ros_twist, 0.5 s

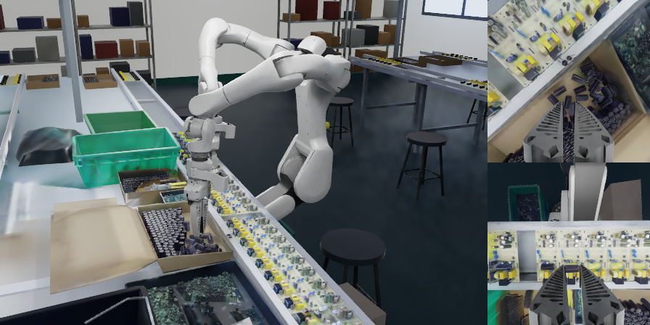R 398 -57 91, 4 2 -100, -1 100 1, 34. L 549 327 57, 7 8 -99, 66 74 10, 26. Camera 906 1753 826, -32 -88 -34, -94 34 0

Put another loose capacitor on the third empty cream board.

right_twist: {linear: {x: 0.002, y: 0.000, z: -0.012}, angular: {x: 0.00, y: 0.01, z: -0.09}}
right_gripper: {position: 0.030}
left_twist: {linear: {x: 0.000, y: 0.005, z: -0.019}, angular: {x: -0.01, y: 0.00, z: 0.04}}
left_gripper: {position: 0.027}
